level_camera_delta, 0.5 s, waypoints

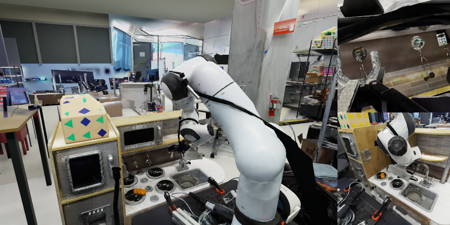R 28 560 1081, -56 65 51, -79 -25 -55, 84. Camera 769, 0 26 97, 100 0 0

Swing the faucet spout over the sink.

R547552526517504476500
